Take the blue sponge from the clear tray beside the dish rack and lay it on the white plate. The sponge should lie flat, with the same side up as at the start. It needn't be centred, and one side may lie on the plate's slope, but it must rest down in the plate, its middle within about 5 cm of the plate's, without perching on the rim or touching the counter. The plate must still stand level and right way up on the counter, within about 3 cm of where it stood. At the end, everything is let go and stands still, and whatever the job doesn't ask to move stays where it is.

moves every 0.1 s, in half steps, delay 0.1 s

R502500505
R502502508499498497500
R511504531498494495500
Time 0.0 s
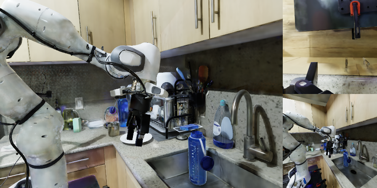C507 R488563394477595478462512592086e391466383

R518506551497490489500
R530514588496482482495
R540520616495478475495
R548526645492470468492
R553530661491466466500
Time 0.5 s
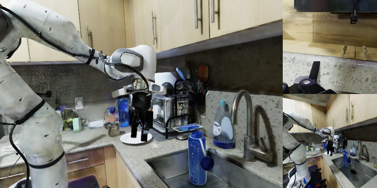C507 R494564409491596473452519586080e394465385

R556532668490462463492
R562532664487460461500
R568530658487458461492
R571528656487458461500
R577524654486456463492
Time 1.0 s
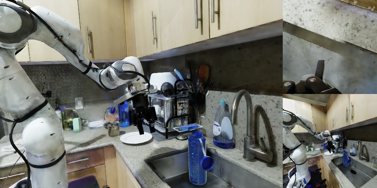C507 R504569439523592469438539568067e403463391

R578524652486454463500
R579524650486450463493
R579524650487448464500
R577526645487446464493
R579524641489446465500
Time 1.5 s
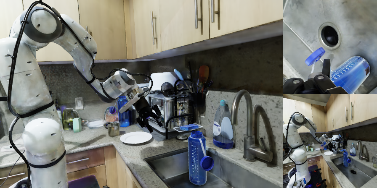C507 R517573466555579473432561540059e416462402

R578526634489442465494
R580524631489440465500
R579526624491438466500
R577524620491436466500
R575524615491434466500
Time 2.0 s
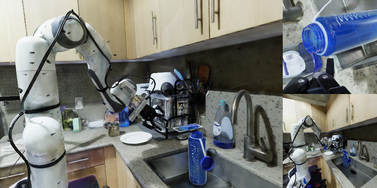C507 R530576488579561494440580507053e432465411

R575524610491432466500
R573524602493432467500
R571524592494434469500
R563522577495442475500
R556518566496448478500
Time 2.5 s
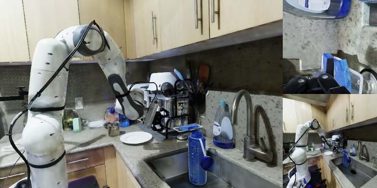C507 R542579506587541527464591479053e445471417

R541514551497460485500
R531510539498470490500
R518506525500482496500
R510502515503490499500
R505500507
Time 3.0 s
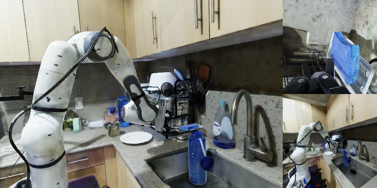C507 R548581512584534542477593471053e452474419

R503498504
R504498502
R504498502
R504498502
hold
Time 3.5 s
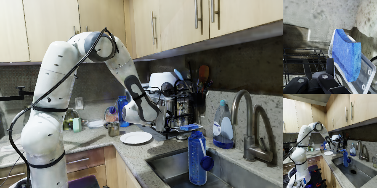C507 R548581513583534544477593472053e452475419

hold
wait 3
R502504501
R505506503
R516514508503498495500
R527520514505496491500
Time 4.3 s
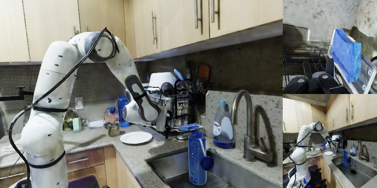C507 R548581513583534544477593472053e454476419

R545534522508494484500
R560544527511494479500
R568552534512494477500
R570554539514494478500
R566546542513496480500
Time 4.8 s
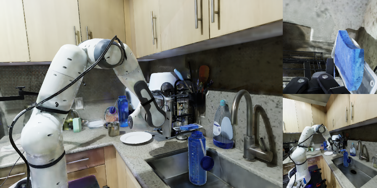C507 R557588517583523550488596476053e460482424

R562536542511496483500
R549520549507496486500e472548608
R537500558505494487500e473540590
R528492558504494488500
R528496545504496493500
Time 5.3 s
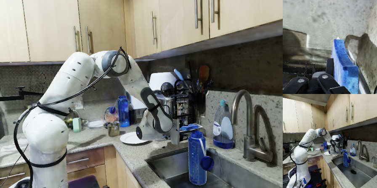C507 R566593523584516552494598480053e462491436

R527502526
R522506518
R511504517
R503502515
R497500514
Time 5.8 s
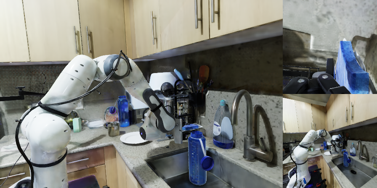C507 R571594525584514552495598481053e463494439

R496500512
R494500511
R494500511
R495500509
R496500507
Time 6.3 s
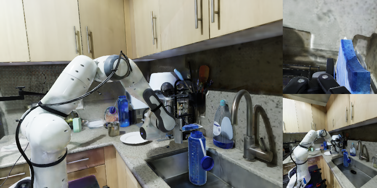C507 R570594526584514553496598481053e463495440

hold
hold
hold
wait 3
R498500499498500499460
R498500499498500499460
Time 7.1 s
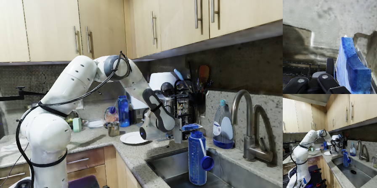C507 R570594526584514553496598481050e462495440

R498500499498500499460
R498500499498500499460
R498500499498500499470
R498500499498500499480
R498500499498500499489
